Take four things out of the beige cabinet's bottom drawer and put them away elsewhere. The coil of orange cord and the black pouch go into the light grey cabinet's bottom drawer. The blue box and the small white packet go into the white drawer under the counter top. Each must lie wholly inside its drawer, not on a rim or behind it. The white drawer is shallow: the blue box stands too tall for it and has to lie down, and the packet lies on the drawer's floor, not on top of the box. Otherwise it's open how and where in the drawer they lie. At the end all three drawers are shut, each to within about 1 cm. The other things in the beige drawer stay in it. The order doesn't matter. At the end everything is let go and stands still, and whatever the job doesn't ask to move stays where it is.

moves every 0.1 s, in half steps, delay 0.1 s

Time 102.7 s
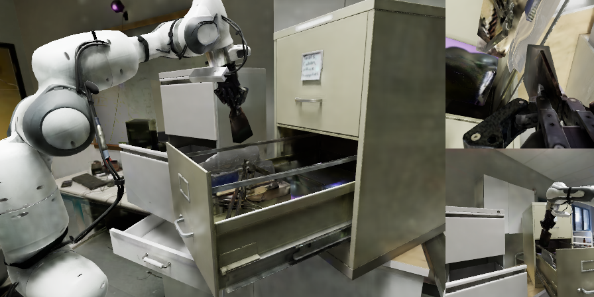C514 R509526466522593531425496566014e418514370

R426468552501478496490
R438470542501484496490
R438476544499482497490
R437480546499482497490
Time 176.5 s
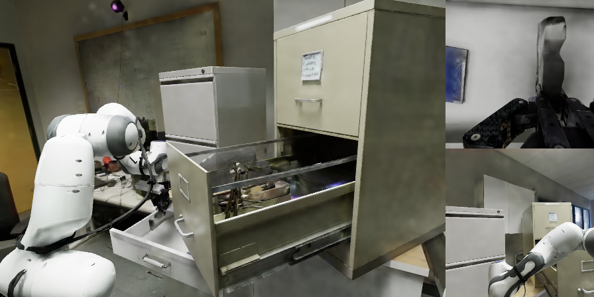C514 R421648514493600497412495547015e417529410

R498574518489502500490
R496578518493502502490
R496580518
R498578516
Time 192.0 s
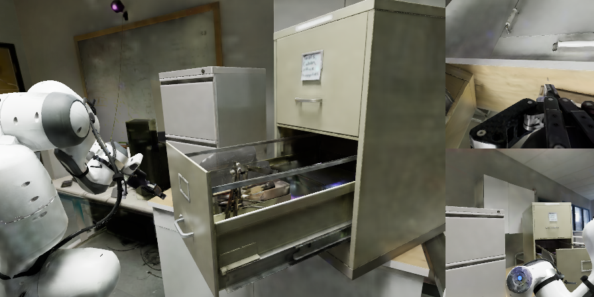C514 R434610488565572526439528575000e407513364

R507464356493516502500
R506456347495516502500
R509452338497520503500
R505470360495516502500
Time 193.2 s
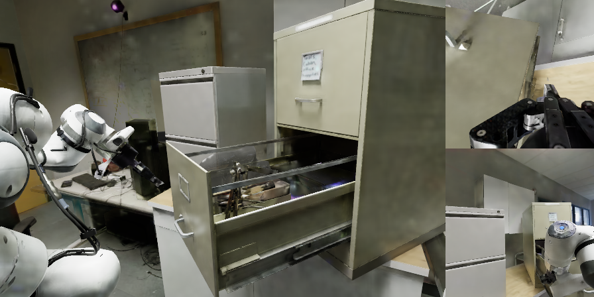C514 R444578445567574510461523589000e407526319

R535484372506520500500
R518510407504512501500
R505534438499506502500
R499548455495506502500
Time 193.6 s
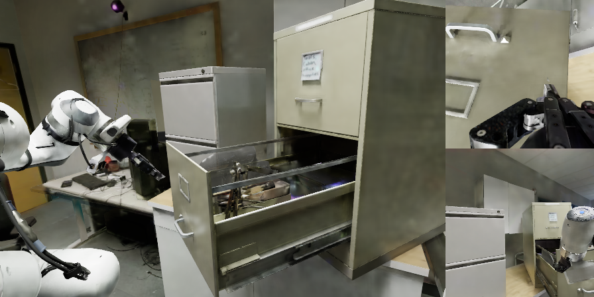C514 R448569434568573510467517593000e406533309

R499550461493506502500
R500548464493506502500
R499540468496504501500
R498526476
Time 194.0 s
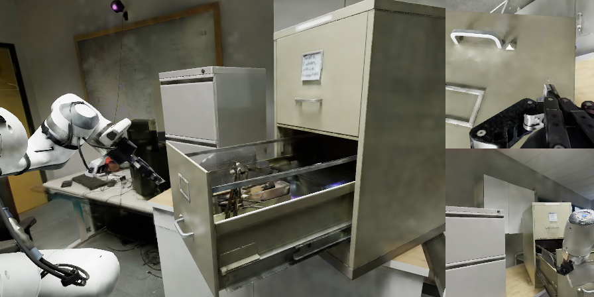C514 R448574431567573507468521592000e406534307

R497514484
R496504494
R496500501
R496498505
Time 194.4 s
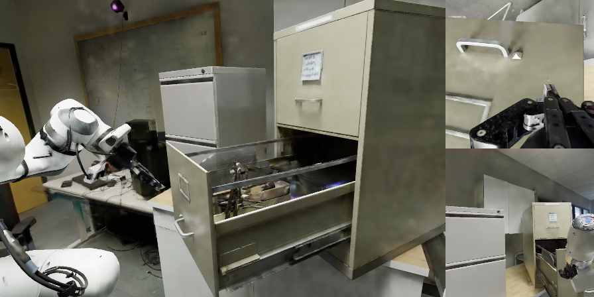C514 R449576429568573507469520593000e406536305

R496498505
R499498504
R501498504
R501498504
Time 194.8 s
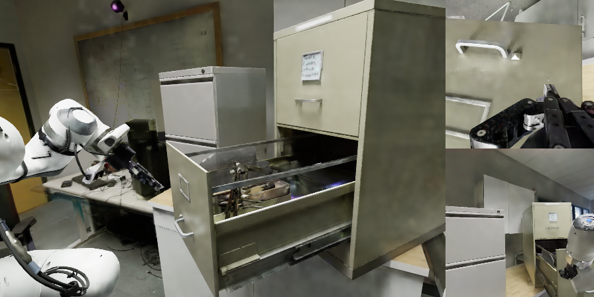C514 R448576429568573507469520593000e407536305

R503498503
R501498503
R501498503
R501498504
R501498504
R512496508
R523496512
R533498516
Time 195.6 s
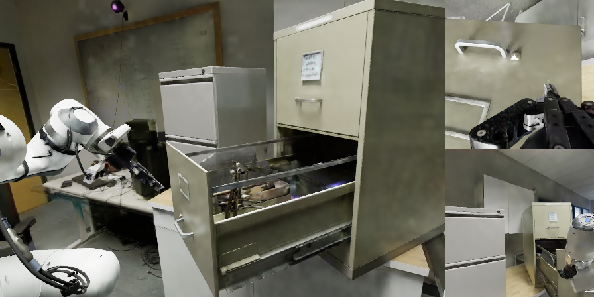C514 R449576430567574507469520593000e407536306

R539496520
R544496524
R546496527
R546496527
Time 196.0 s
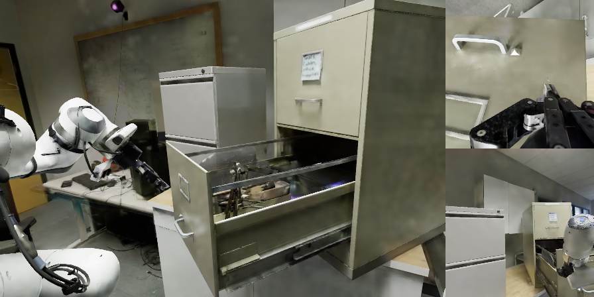C514 R453576431566575506470520593000e408534308

R548496526
R556494528
R564494534500496494500
R588492544501496490500
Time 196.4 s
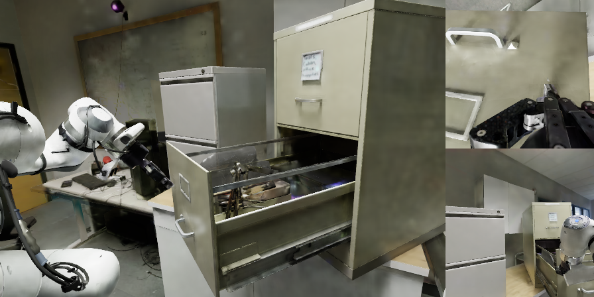C514 R457576433566575505471519594000e408531311

R610492554503496486500
R601492549502494488500
R607492551500494487500
R609492552500494487500
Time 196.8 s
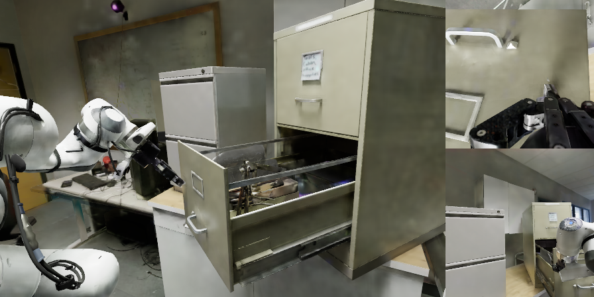C514 R467577438568573506472519594000e408528315

R593492544500494489500
R598492548500494487500
R603492550500494487500
R591490543500494489500
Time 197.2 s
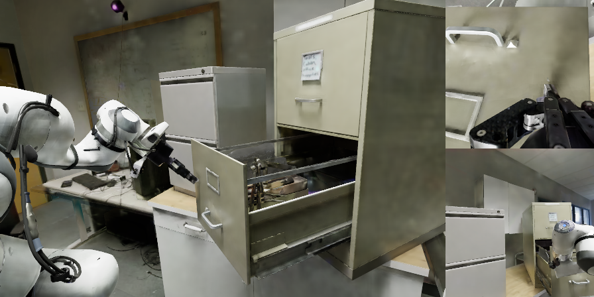C514 R477577443571571506472519594000e408524321

R598490548500494487500
R605490550500494487500
R591490543500494487500
R600490548500494487500
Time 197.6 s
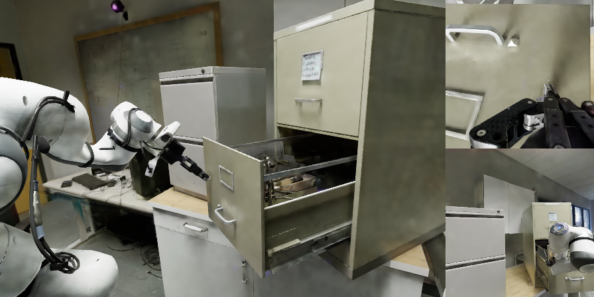C514 R487577448573568507473520594000e409521328

R605490550500494487500
R591490543501494490500
R600490548502494488500
R605490550502494488500e502474584
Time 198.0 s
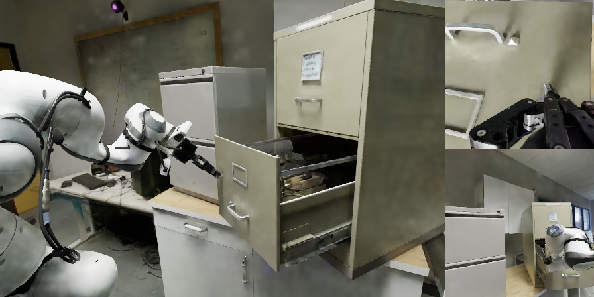C514 R496577452575566507473521594000e410518335

R591490543502494488500
R598490546502496488500
R605490550500496487500
R591490543502496488500
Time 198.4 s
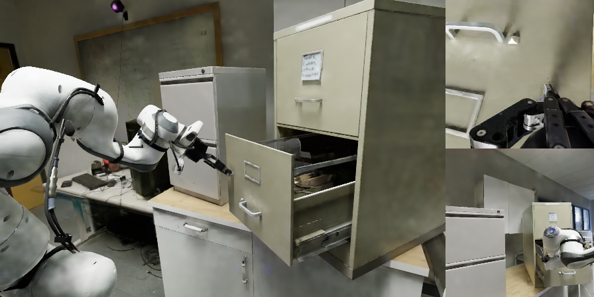C514 R506577457577564507474521594000e411515344

R600490546502496488500
R607490551503494486500
R593490544502494488500
R600488546503494486500
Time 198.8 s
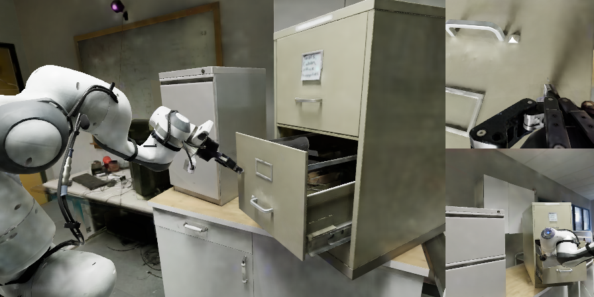C514 R516577461579561507474522594000e413514352

R607488551503496486500
R593488544504496489500
R600488546504496489500
R607488551503494486500
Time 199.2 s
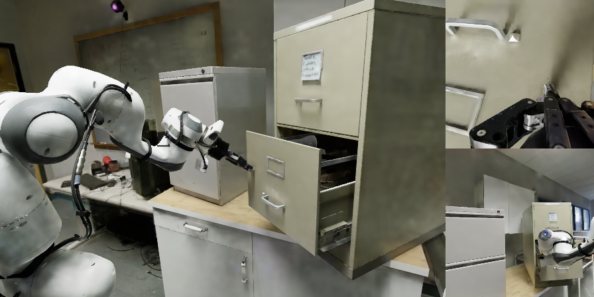C514 R525577466580559507475522594000e416514361

R593488544502494488500
R600488546503494486500
R607488551503494486500
R593488544504494489500
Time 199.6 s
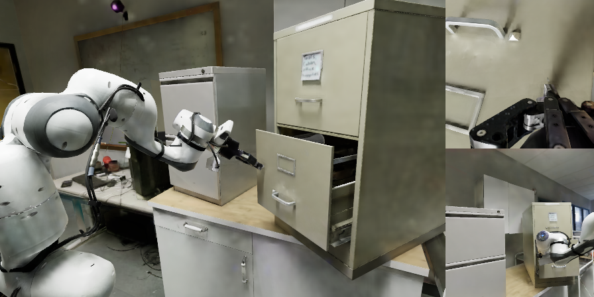C514 R535577470582556508476522595000e419514370

R591488543504494489500
R589488542504494489500
R571488534503494491500
R564488529503494492500
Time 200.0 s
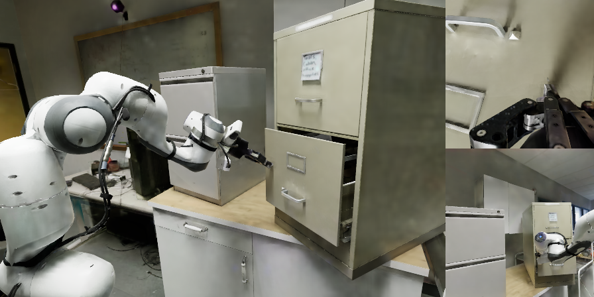C514 R544577474584554508477523595000e422516377

R556488526502494494500
R553488525504494495500
R553488525503494497500
R551488524503492497500
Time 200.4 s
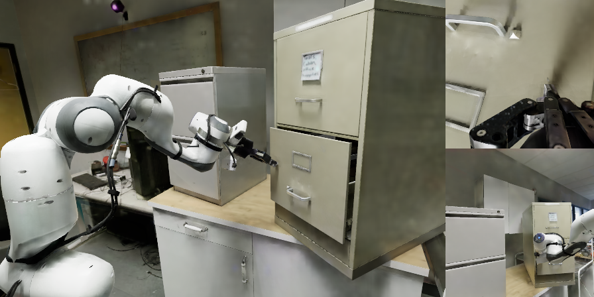C514 R548577477585553507478523595000e424517382

R551488524503492497500
R550488522501492498500
R548488521501492498500
R542488519501492498500
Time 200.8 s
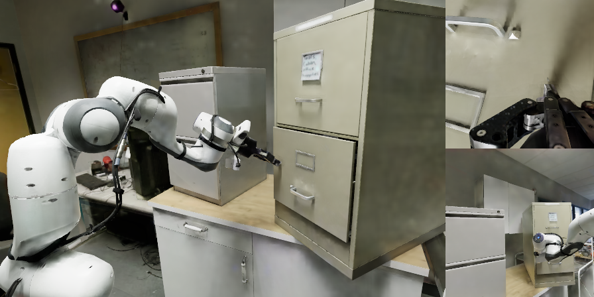C514 R551577478585553507478522595000e425518385

R542488519499490497500
R542488519499490497500
R538488518501490498500
R534488517501490498500
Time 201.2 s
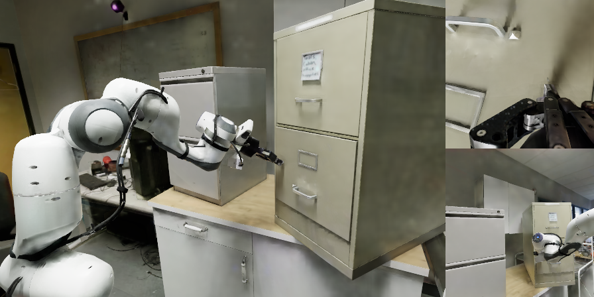C514 R554577479585552507479522595000e426519387

R531488513501490498500
R528488512501490498500
R524488511501490498500
R524488511501490498500
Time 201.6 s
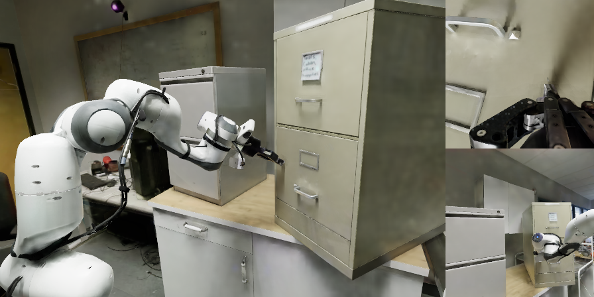C514 R554577480585552507478522595000e426519387

R524488511501490498500
R524488511501490498500
R524488511501490498500
R524488511501490498500
R524488511501490498500
R524488511501490498500
R524488511501490498500
R524488511501490498500
R504484501501490498500
R486480493501490498500
R466478483501490498500
R447474475501490498500
R423476460501492498540
R406478449502494501540
R401482444501496503540
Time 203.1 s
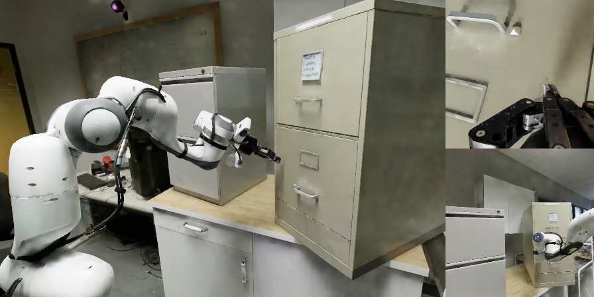C514 R549574478586550509477523595012e424518382

R420486450501496503530
R429490454501496503540
R439492457499496502540
R442494460499496502540
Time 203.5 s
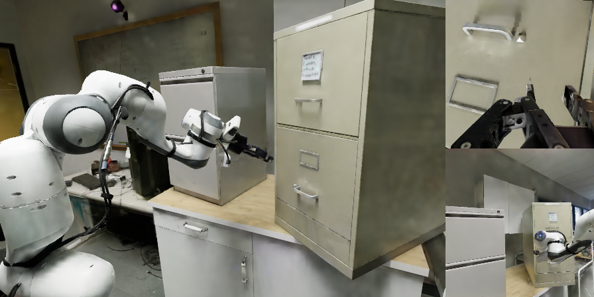C514 R541572474585551509476522595050e421515374

R447494464500496500537
R452494468500496500527
R456494469500496500517
R459494473500496500508
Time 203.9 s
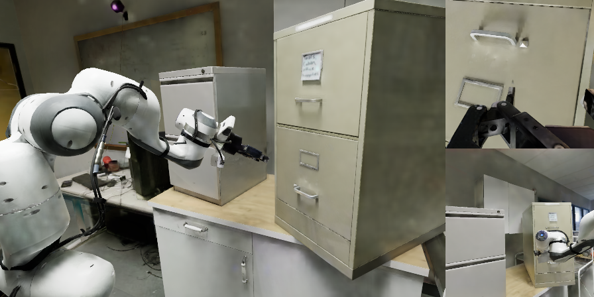C514 R536572472585552509476522595088e419514369

R461492473
R463492474
R466494475
R471494479
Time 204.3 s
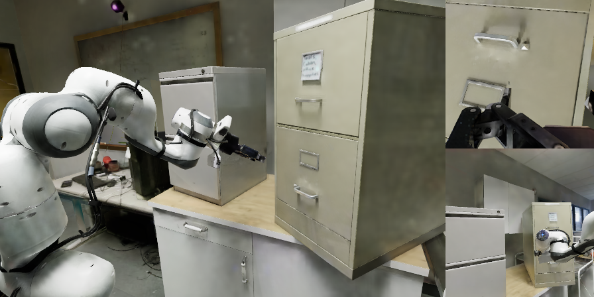C514 R533571470585552510476522595087e418514367

R475496481
R479496482
R480496484
R482496485
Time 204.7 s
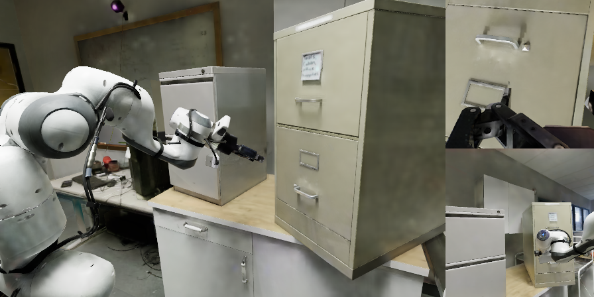C514 R533571470585552510476522595087e417514365

R482496485
R484496486
R488496487
R494498492
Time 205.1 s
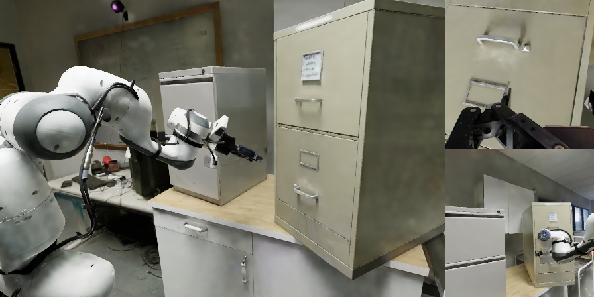C514 R530571469585551511475522594087e416514363

R499500496
hold
R506502502
R505502504
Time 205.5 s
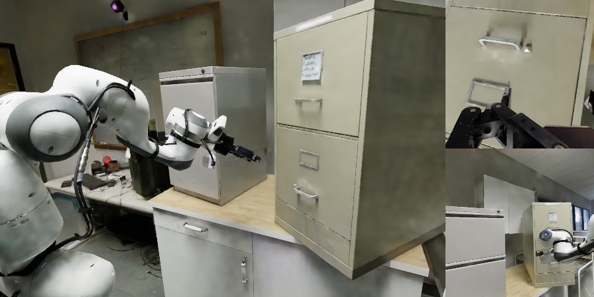C514 R530570468585552511474522594087e416514361

R505500504
R505500504
R505502504
R505502504
R504502506
R504500506
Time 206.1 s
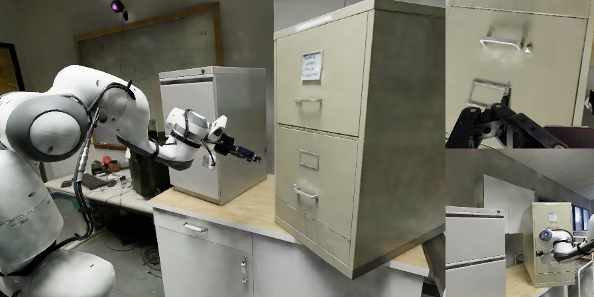C514 R530571467585552511475522594087e416514361

R504498506
R504496506
R503496503
R501498503
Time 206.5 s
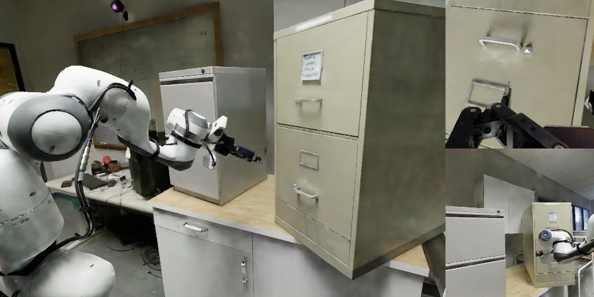C514 R530571468585551511475522594087e416514362

hold
hold
hold
hold
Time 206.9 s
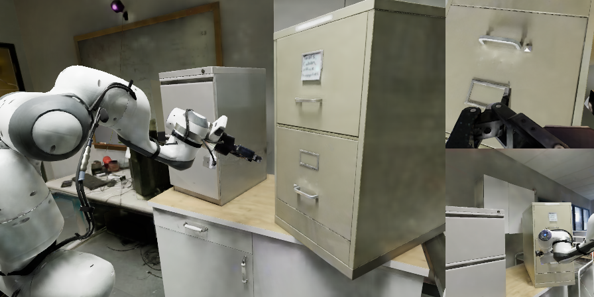C514 R530570468585551511475522594087e416514362

hold
hold
hold
hold
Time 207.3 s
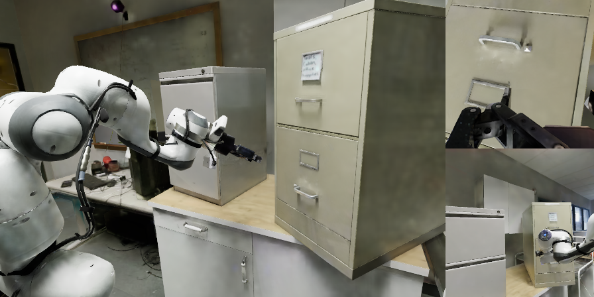C514 R530570468585551511475522594087e416514362

hold
hold
hold
hold
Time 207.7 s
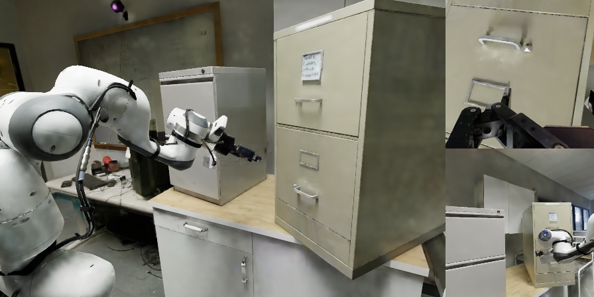C514 R530570468585551511475522594087e416514362

done
